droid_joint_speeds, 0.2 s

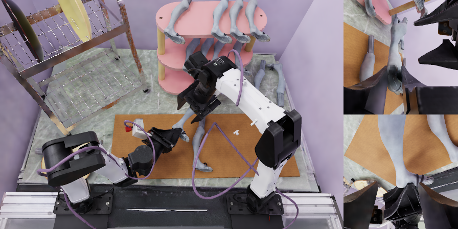R joints 34 103 100 -77 -4 81, 276 -58 188, 11 16 -98, -72 -67 -19, 65. L joints -67 96 20 74 -40 -68, 229 -20 142, 89 -46 -3, -15 -35 92, 22. Camera -184 19 944, 52 -2 -86, 0 -100 3

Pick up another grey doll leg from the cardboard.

[-0.32, -0.29, -0.22, -0.09, -0.07, -0.39, 0.31, 0.13, -0.29, -0.09, 0.03, 0.20, 0.12, 1.00]
